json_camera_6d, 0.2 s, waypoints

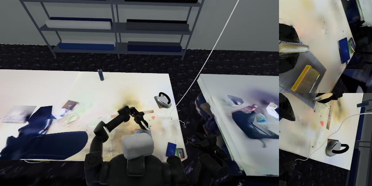R 425 344 931, -30 -23 93, 93 -30 23, 92. L 73 360 1163, 60 77 21, -60 61 -52, 23. Camera 1185, 2 -64 -77
{"right": {"position": [0.425, 0.344, 0.931], "rotation": [-0.226, -0.926, -0.301, 0.926, -0.300, 0.230], "gripper": 0.092}, "left": {"position": [0.073, 0.360, 1.163], "rotation": [0.526, -0.182, -0.831, -0.603, 0.609, -0.515], "gripper": 0.023}}

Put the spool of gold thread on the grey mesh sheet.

{"right": {"position": [0.425, 0.344, 0.931], "rotation": [-0.226, -0.926, -0.301, 0.926, -0.300, 0.230], "gripper": 0.092}, "left": {"position": [0.067, 0.395, 1.159], "rotation": [0.480, -0.133, -0.867, -0.698, 0.540, -0.469], "gripper": 0.000}}
